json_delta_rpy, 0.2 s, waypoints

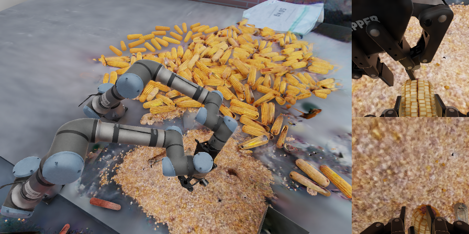R 706 19 102, -14 26 -96, -90 38 24, 33. L 704 67 95, -28 -50 -82, -88 48 1, 50. Camera 833 -496 1114, -28 62 -73, 91 41 0

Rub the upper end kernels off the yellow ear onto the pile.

{"right": {"position": {"x": 4.5, "y": -4.5, "z": -0.8}, "rotation": {"roll": -0.1, "pitch": -0.1, "yaw": -0.2}}, "left": {"position": {"x": -0.5, "y": 0.3, "z": -0.2}, "rotation": {"roll": -0.1, "pitch": -0.2, "yaw": 0.0}, "grip": 0.11}}
